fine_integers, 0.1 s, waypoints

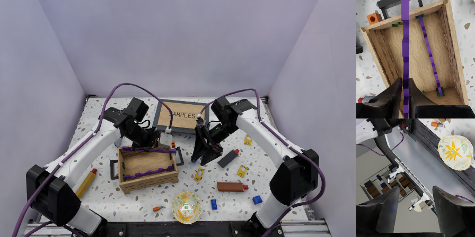R 201 -66 241, -30 72 -62, 6 -64 -77, 52. L 278 119 190, 7 -48 -88, -98 11 -14, 8. Camera -110 21 871, 62 -2 -78, -2 -100 2
20130,-6607,24063,-22483,-2270,3167,5154,27787,11940,18982,18414,-21219,6112,788

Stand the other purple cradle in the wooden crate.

19957,-6734,24405,-22445,-2284,3053,5182,29087,13996,16860,20078,-20380,4961,0
